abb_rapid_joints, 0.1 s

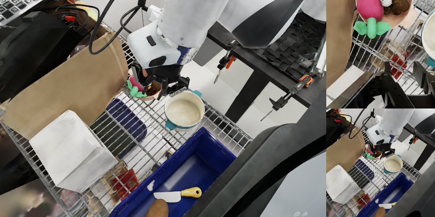R joints -6 41 -1 -96 -16 150 -27, 733 -100 157, 21 -18 -96, -52 81 -27, 39. Camera 893 129 611, -30 -34 -89, -76 65 0
MoveAbsJ [-5.8,41.3,-0.6,-95.8,-15.6,149.8,-27.0], vmax, fine, tool0;
g_MoveTo 38.6;

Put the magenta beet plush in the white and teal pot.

MoveAbsJ [-1.0,41.7,-7.4,-96.5,-18.1,149.4,-15.5], vmax, fine, tool0;
g_MoveTo 39.1;
